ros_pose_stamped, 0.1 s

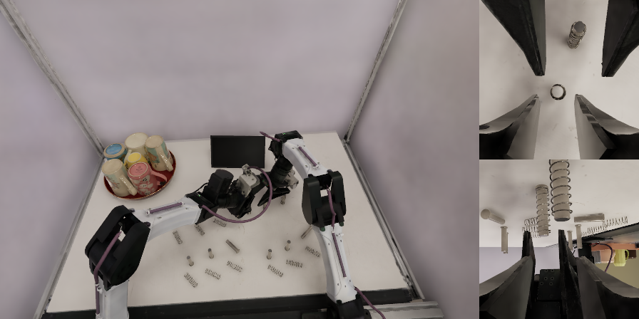R 383 -113 90, -30 44 -85, -87 -50 4, 46. L 372 -72 67, 40 -68 -61, -85 -52 2, 37. Camera -105 -46 859, 66 -1 -75, -5 -100 -3
right_pose: {position: {x: 0.3828, y: -0.1131, z: 0.0902}, orientation: {x: -0.828, y: 0.487, z: 0.250, w: 0.120}}
right_gripper: {position: 0.0463}
left_pose: {position: {x: 0.3723, y: -0.0721, z: 0.0672}, orientation: {x: 0.785, y: -0.435, z: 0.379, w: 0.226}}
left_gripper: {position: 0.0365}

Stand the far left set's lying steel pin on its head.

right_pose: {position: {x: 0.3828, y: -0.1120, z: 0.0922}, orientation: {x: -0.844, y: 0.465, z: 0.237, w: 0.121}}
right_gripper: {position: 0.0798}
left_pose: {position: {x: 0.3625, y: -0.0609, z: 0.1035}, orientation: {x: 0.785, y: -0.437, z: 0.373, w: 0.231}}
left_gripper: {position: 0.0368}
